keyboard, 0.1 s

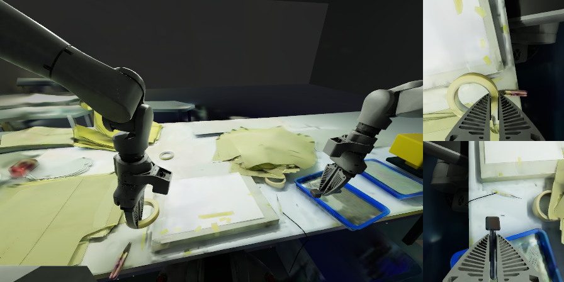R 419 453 478, -25 97 -3, -14 0 99, 12. L -227 452 348, -17 99 1, -2 0 -100, 15. Base. Camera 553, 0 46 89, 100 0 0

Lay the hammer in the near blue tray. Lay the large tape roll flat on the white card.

R> d8 w2 e2 x12 L> d12 w8 e3 x15
